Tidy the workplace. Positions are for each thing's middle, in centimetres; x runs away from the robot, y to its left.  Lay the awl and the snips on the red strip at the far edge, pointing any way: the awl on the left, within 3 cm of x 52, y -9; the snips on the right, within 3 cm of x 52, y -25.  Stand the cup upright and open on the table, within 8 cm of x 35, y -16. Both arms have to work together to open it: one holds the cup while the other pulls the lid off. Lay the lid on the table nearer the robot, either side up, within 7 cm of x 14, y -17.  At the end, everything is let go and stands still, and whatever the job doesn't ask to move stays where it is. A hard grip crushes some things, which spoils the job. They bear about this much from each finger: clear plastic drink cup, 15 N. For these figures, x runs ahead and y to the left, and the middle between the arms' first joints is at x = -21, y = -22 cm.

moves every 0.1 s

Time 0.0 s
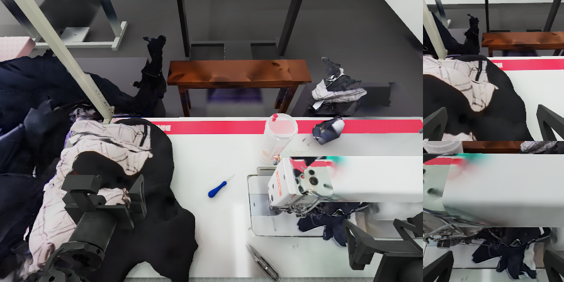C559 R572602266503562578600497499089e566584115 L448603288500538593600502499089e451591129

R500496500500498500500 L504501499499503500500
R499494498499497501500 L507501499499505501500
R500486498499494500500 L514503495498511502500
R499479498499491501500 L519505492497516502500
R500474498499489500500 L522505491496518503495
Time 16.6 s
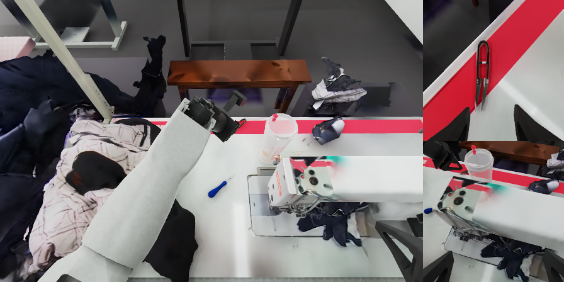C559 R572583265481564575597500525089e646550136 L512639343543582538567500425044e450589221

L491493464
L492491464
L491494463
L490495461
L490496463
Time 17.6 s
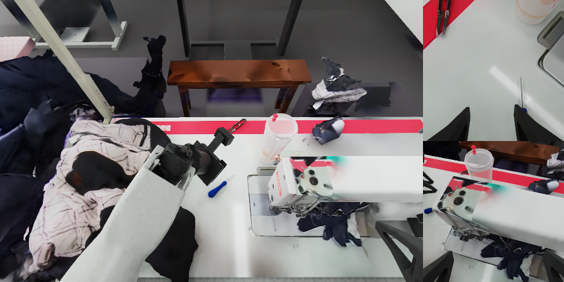C559 R572583265481564575597500525089e646550136 L501638310543582537566500425044e436597190

L492507462
L492507467e497503467
L494506473e501502472
L497504477
L501501481
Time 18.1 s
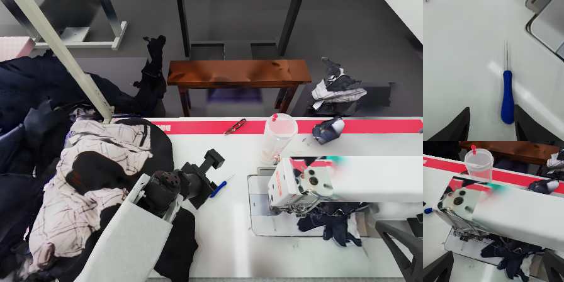C559 R572583265481564575597500525089e646550136 L496642297542582538566500425044e433598176

L501500485
L501500489
L500500490e507501489
L500499491e509502489
L501499491
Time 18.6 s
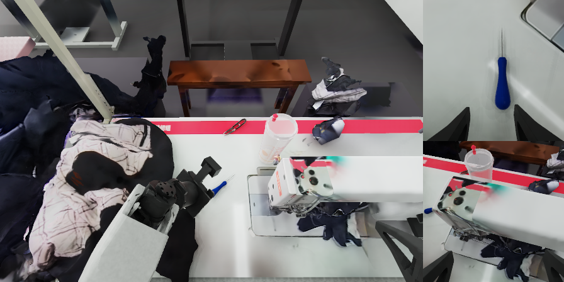C559 R572583265481564575597500525089e646550136 L493642294541583538566501425044e433598171

L505499490499501498500
L504499490
L503498494e507501494
L503498497e508501495
L504498499
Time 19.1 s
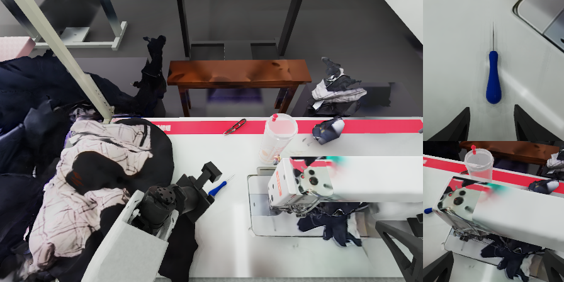C559 R572583265481564575597500525089e646550136 L494643290543583537565500424044e434598168

L505497499
L504497499
L504497499
L503498499
L503498499
L502499499
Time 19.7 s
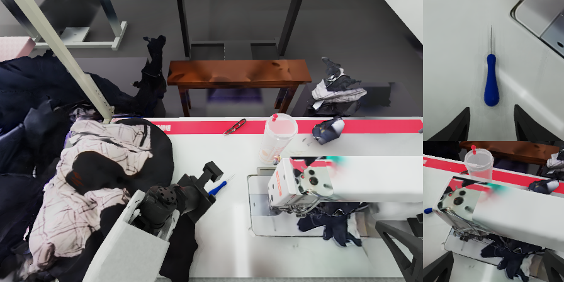C559 R572583265481564575597500525089e646550136 L495642290543582537565499424044e435598168

hold
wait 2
L503508503
L506516507
L509524510
L509528512
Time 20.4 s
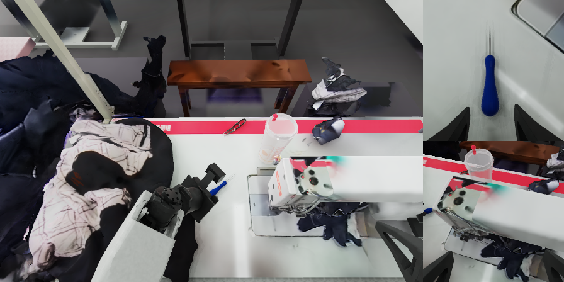C559 R572583265481564575597500525089e646550136 L496648291544582536565499424044e437599169

L507519509e521503504
L503511506e518502500
L502505503
L501504501
L498504500500499501495
